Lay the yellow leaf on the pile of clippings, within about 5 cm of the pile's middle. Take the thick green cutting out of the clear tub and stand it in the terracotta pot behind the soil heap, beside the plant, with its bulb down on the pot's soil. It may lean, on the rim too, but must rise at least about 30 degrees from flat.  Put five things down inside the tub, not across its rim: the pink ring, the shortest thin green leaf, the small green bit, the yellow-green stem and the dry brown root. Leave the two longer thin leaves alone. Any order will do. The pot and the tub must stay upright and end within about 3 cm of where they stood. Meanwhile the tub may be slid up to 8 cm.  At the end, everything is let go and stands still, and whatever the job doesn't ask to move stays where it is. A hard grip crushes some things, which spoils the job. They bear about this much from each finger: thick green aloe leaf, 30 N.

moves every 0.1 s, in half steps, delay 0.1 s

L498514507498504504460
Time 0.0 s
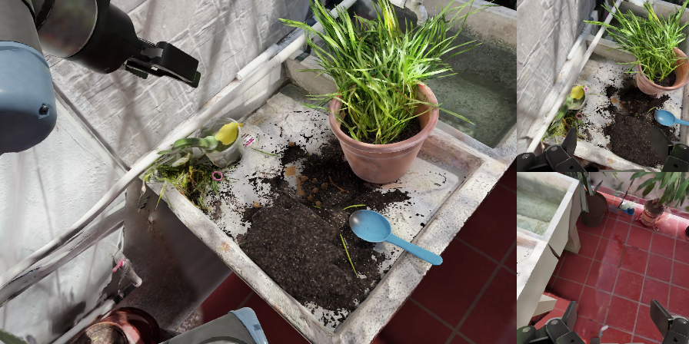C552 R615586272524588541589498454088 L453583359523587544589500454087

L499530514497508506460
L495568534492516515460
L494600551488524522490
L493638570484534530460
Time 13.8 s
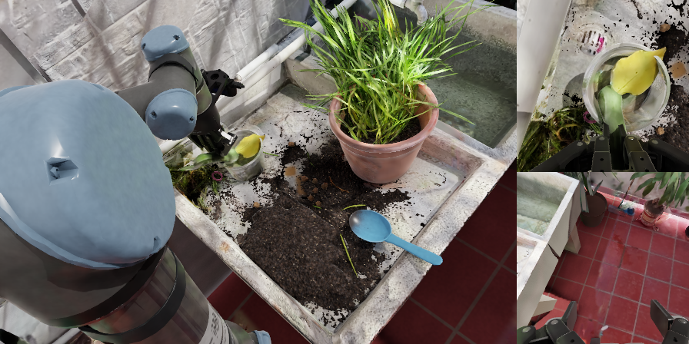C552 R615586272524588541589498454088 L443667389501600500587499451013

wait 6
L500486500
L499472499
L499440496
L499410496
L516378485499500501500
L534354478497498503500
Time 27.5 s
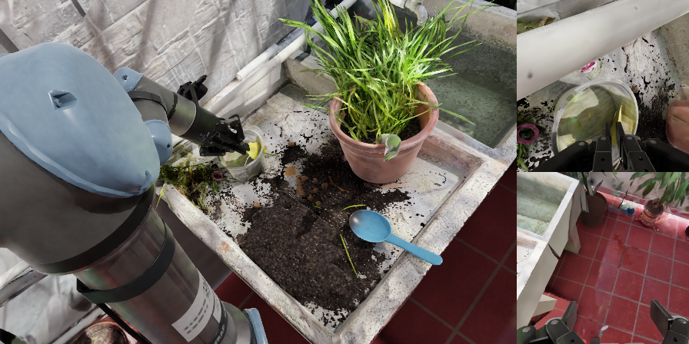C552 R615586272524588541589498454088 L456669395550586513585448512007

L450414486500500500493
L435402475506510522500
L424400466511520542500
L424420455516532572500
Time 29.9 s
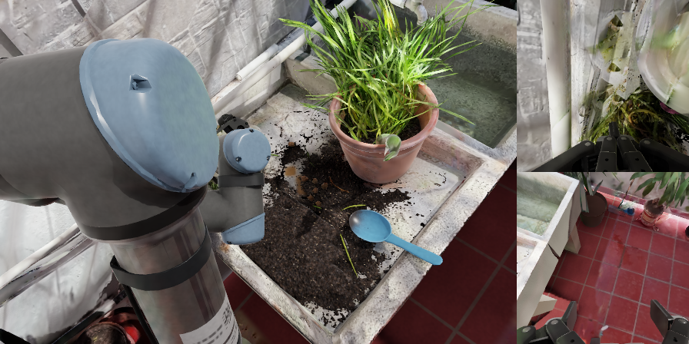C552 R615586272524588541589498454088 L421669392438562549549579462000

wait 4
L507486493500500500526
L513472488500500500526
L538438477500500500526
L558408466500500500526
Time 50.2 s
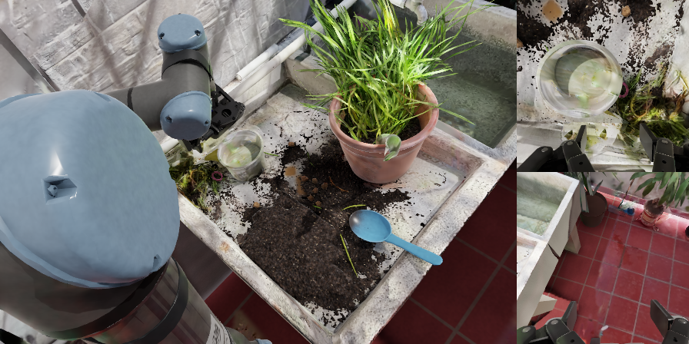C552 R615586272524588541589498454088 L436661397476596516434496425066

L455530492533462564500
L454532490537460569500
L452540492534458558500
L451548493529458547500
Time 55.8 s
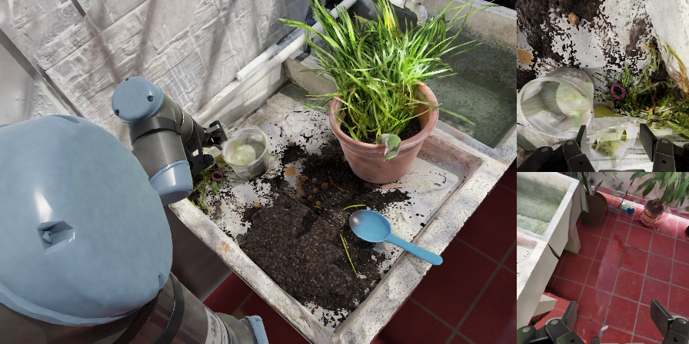C552 R615586272524588541589498454088 L435664392503592539404513476066

hold
hold
hold
L501502499500492494500
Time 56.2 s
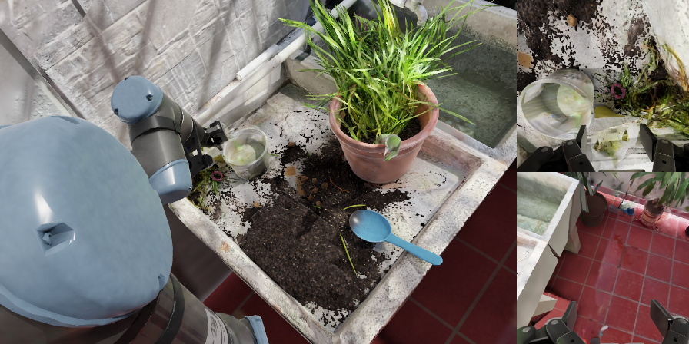C552 R615586272524588541589498454088 L435664391503592538403513477066

L500504500502484487500
L500506500504464472500
L500510497506446459500
L499514496509426444500
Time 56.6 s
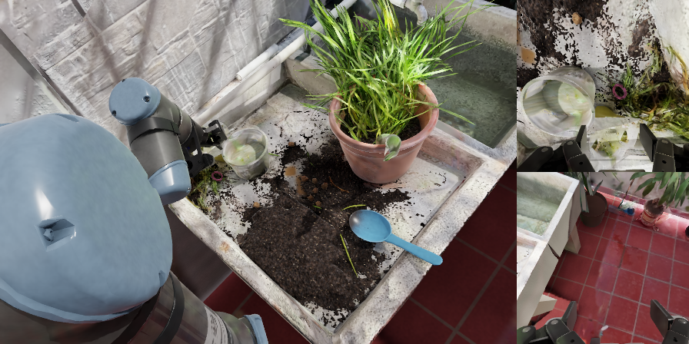C552 R615586272524588541589498454088 L435664392506592540407519469066

L499516496509410433500
L497518497511402426500
L497518497510396421500
L497520497511394420500
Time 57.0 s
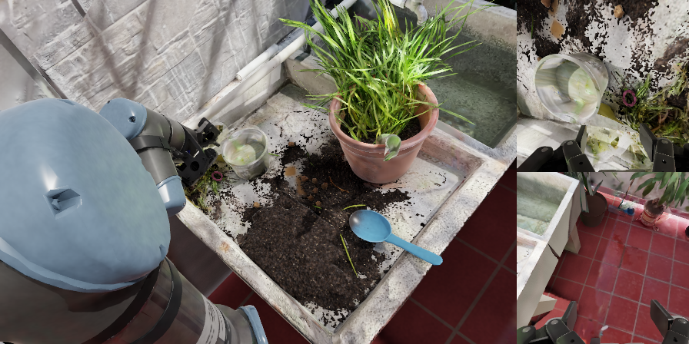C552 R615586272524588541589498454088 L435666391514587548433544440066

L496518496511392417500
L496518496511392417500
L496518496511392417500
L496518496511392417500
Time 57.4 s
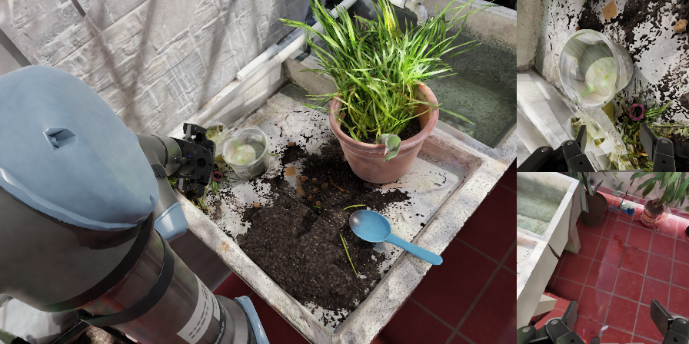C552 R615586272524588541589498454088 L435668392518578560484562423066

L496518496511392417500
L494518497511392417500
L493518495513392419500
L492524497497404419500
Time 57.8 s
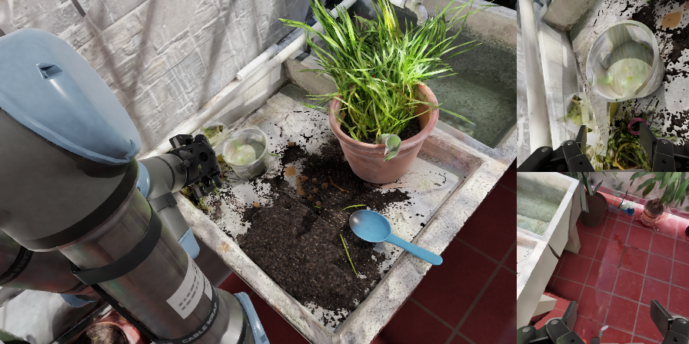C552 R615586272524588541589498454088 L434670392514569571539562432066

L490530495486416419500
L490530498480438430500
L490526501479454441500
L494518503482472459500
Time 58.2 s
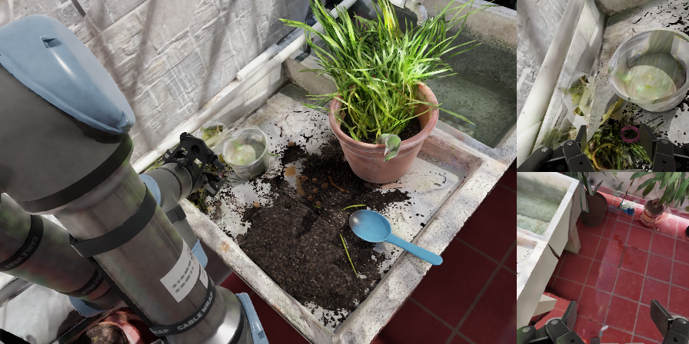C552 R615586272524588541589498454088 L433673391512569571576540448066

L497510503489484475500
L499504501494492487500
L499502501497496494500
hold
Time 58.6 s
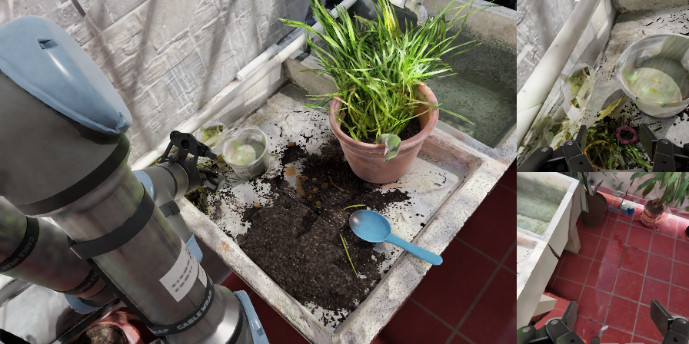C552 R615586272524588541589498454088 L432674392515571569582530452066

hold
hold
hold
L501502501501500499494
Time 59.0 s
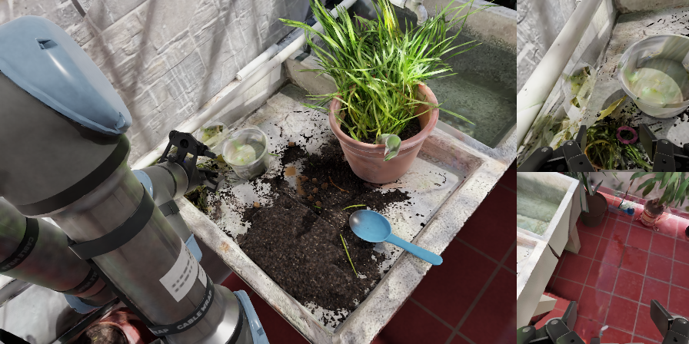C552 R615586272524588541589498454088 L432674392515571569583529452066

L501506504501502499494
L504512510502504496494
L505518514503508494490
L506524522505510493500
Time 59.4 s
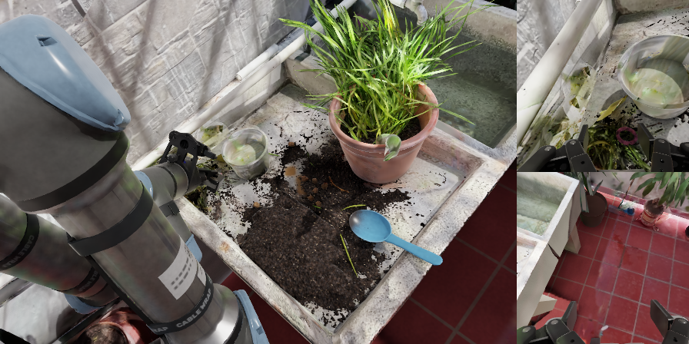C552 R615586272524588541589498454088 L432675393516570569583528452060

L507530526506512492500
L508532527505510493500
L507532526502508496500
L506530524
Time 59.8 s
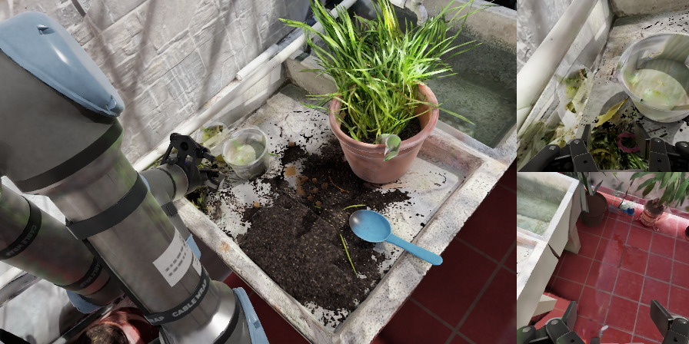C552 R615586272524588541589498454088 L433679396521568570582527449056

L506528522
L508524517
L506520513
L504514510
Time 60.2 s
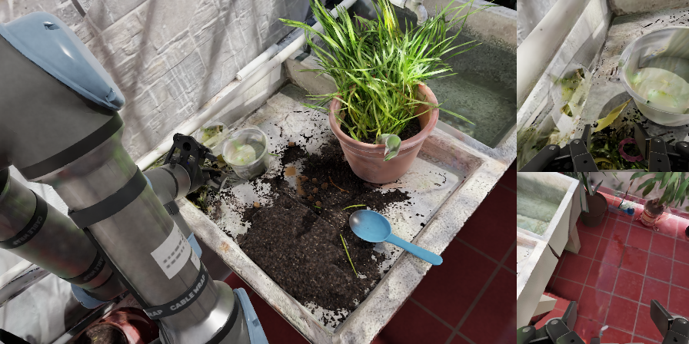C552 R615586272524588541589498454088 L434682398522568569581526448056

L503508506
L501504504
L501502501
hold
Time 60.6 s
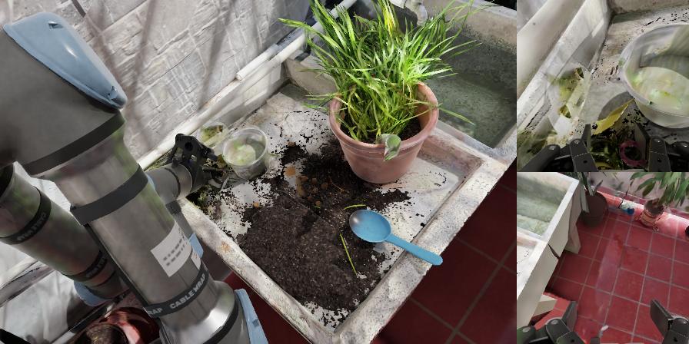C552 R615586272524588541589498454088 L434683399522568569581526448056

hold
hold
L500500500500500500460
L500500500500500500460
L500500500500500500460
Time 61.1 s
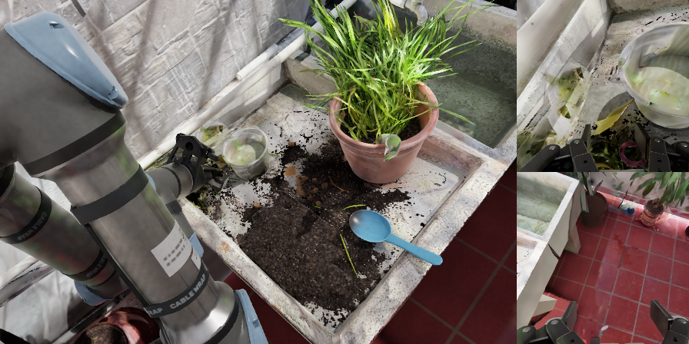C552 R615586272524588541589498454088 L434683399522569569581526448056

hold
L500500500500500500460
L500500500500500500460
L500500500500500500460
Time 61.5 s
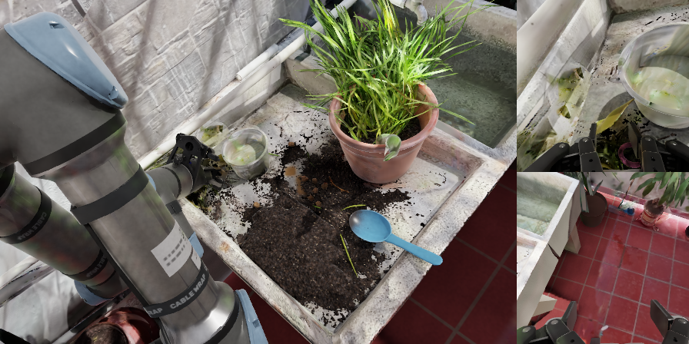C552 R615586272524588541589498454088 L434683399522569569581526448042

L500500500500500500460
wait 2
L499496496
L496492493
L494482484
L490472477
L489466470
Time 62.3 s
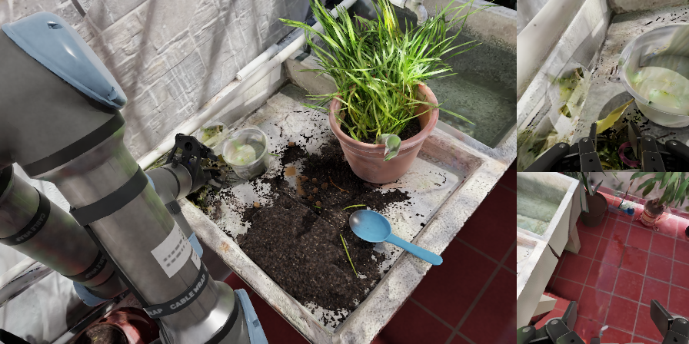C552 R615586272524588541589498454088 L433682398522569569581527448042

L486462467
L489466470
L491470475
L495480483
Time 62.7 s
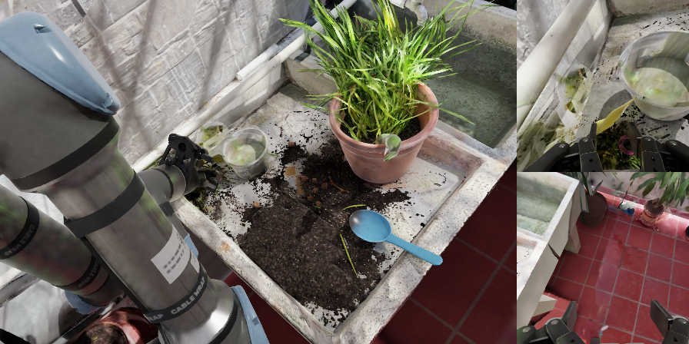C552 R615586272524588541589498454088 L432678394522569569581527448042

L498486489
L499492493
L499496496
hold
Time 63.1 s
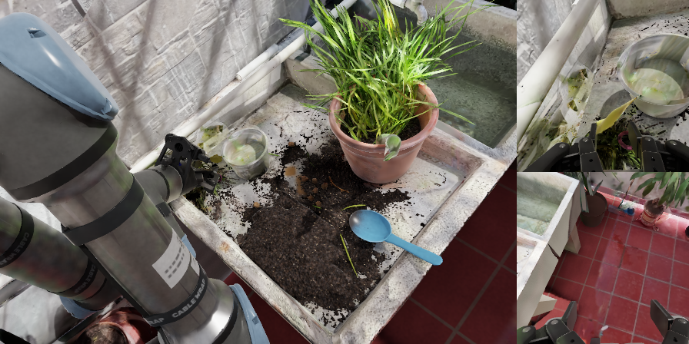C552 R615586272524588541589498454088 L432676393522569569581527448041

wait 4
L500500500501504507490
L500498500501510516490
L497496500501522534490
L497492500500534551490
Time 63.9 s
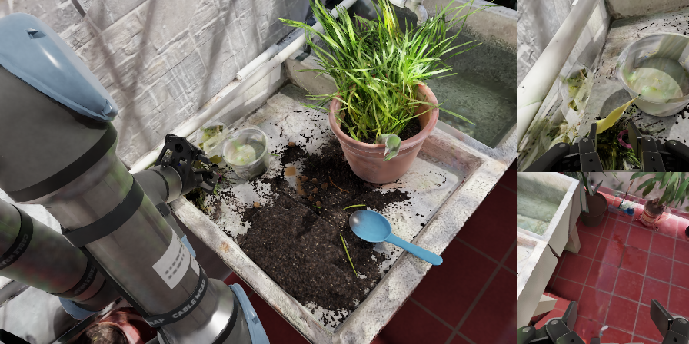C552 R615586272524588541589498454088 L431676393521569569579530446041

L494488500500546572490
L493486501500556586490
L492484500501564596490
L490482501500568602490
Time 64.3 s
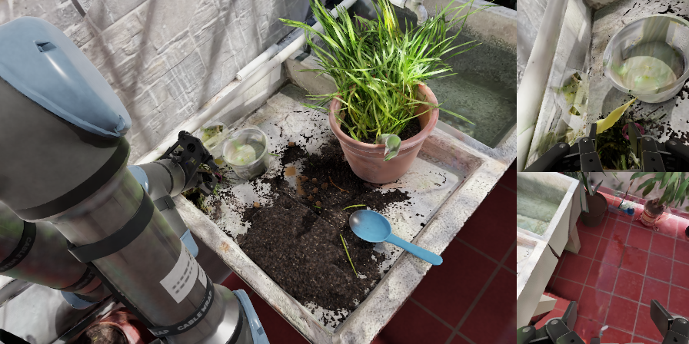C552 R615586272524588541589498454088 L431675392513574566554550433041

L489482499499570603490
L487484501497572605490
L487484501492574604490
L487486501489574604490
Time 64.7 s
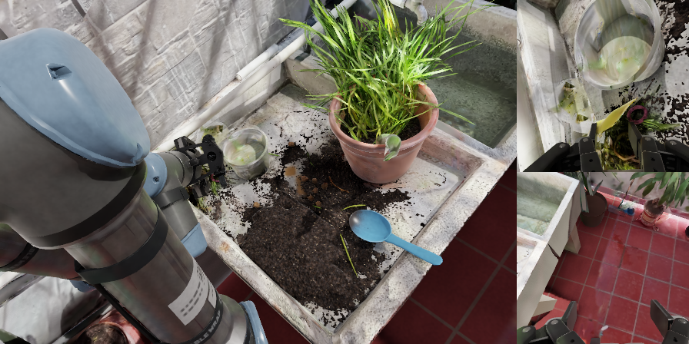C552 R615586272524588541589498454088 L429673392499577563507563423041

L486486502486574604490
L486486502485574603490
L484488503485574603490
L484490503483574601490
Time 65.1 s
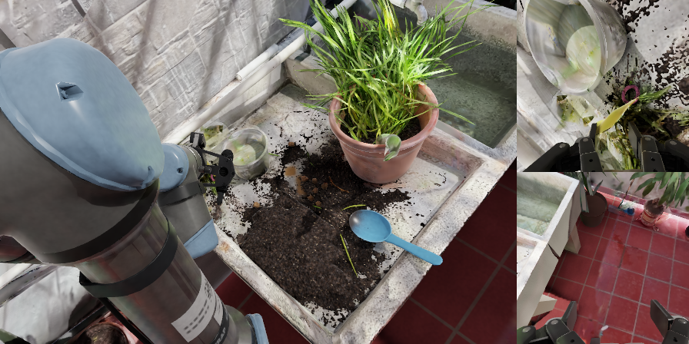C552 R615586272524588541589498454088 L428672392485577562458551425041

L486492505483576601490
L486494505482576602490
L484496506483574601490
L484498506483570598490
